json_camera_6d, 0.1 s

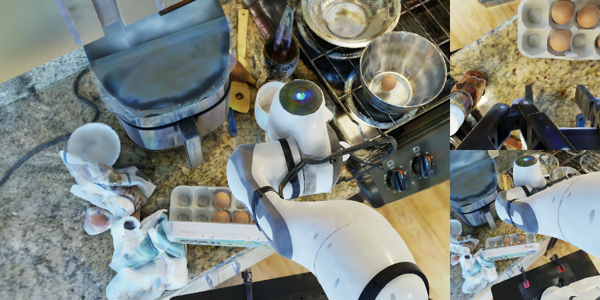R 117 37 1187, 0 34 94, -100 -4 1, 50. Camera 1284, 0 -32 -95
{"arm": {"position": [0.117, 0.037, 1.187], "rotation": [-0.044, 0.938, -0.344, -0.999, -0.042, 0.014], "gripper": 0.050}}

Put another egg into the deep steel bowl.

{"arm": {"position": [0.101, 0.068, 1.201], "rotation": [-0.059, 0.944, -0.324, -0.998, -0.055, 0.023], "gripper": 0.050}}
